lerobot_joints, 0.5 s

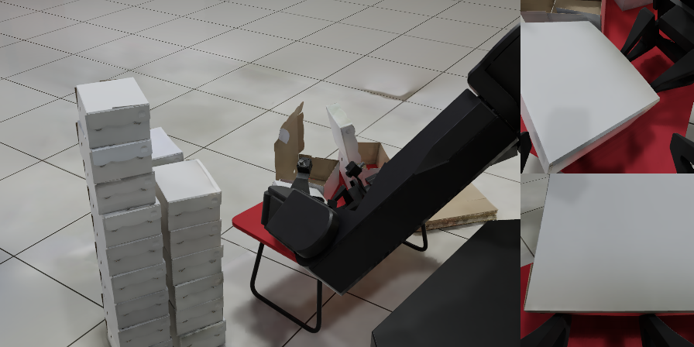R joints -27 18 61 -60 -29 14 -5, 452 7 42, 53 76 -38, 82 -57 -1, 49. L joints 32 -33 -53 70 34 -38 -18, 452 104 97, 28 -73 -62, -93 -37 1, 100. Camera -272 1057 871, 58 -65 -49, -75 -66 -1
{"right_j1.pos": -26.7, "right_j2.pos": 17.9, "right_j3.pos": 61.0, "right_j4.pos": -60.4, "right_j5.pos": -29.3, "right_j6.pos": 14.3, "right_j7.pos": -4.7, "right_grip.pos": 49, "left_j1.pos": 32.5, "left_j2.pos": -32.7, "left_j3.pos": -53.2, "left_j4.pos": 70.0, "left_j5.pos": 34.0, "left_j6.pos": -38.3, "left_j7.pos": -17.5, "left_grip.pos": 100}

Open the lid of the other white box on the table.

{"right_j1.pos": -26.8, "right_j2.pos": 17.8, "right_j3.pos": 61.1, "right_j4.pos": -60.0, "right_j5.pos": -29.3, "right_j6.pos": 14.8, "right_j7.pos": -5.1, "right_grip.pos": 50, "left_j1.pos": 33.2, "left_j2.pos": -31.9, "left_j3.pos": -53.7, "left_j4.pos": 64.5, "left_j5.pos": 30.5, "left_j6.pos": -40.0, "left_j7.pos": -12.1, "left_grip.pos": 100}
